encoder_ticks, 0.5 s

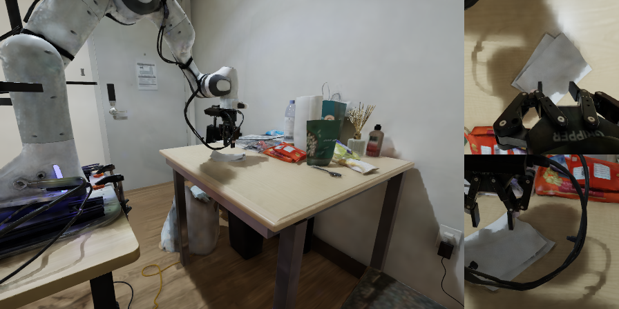R joints 5 36 1 -103 1 139 7, 648 60 64, 0 0 -100, 2 100 0, 56. Camera 52 -770 288, 58 78 -26, 80 -60 0
2104,2456,2054,872,2055,3635,2128,56

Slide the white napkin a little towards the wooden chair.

2106,2461,2051,874,2054,3635,2129,55
